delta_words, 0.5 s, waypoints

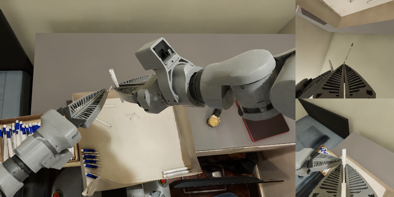R 21 559 244, -52 80 29, 63 14 76, 8. L -25 604 245, 65 9 75, -72 36 59, 0. Camera 881, 14 92 37, 99 -15 0

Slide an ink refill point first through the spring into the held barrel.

R right 0 tipaway 0 close 3 L left 26 up 88 away 24 tipaway 1 ccw 9 tipright 15
